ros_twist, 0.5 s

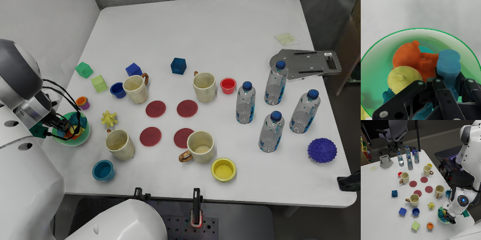R 482 475 69, 6 4 -100, 18 98 5, 21. Camera 16 -196 856, 53 18 -83, 8 -98 -17

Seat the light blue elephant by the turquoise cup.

twist: {linear: {x: -0.007, y: 0.002, z: 0.077}, angular: {x: 0.00, y: 0.00, z: 0.00}}
gripper: {position: 0.000}
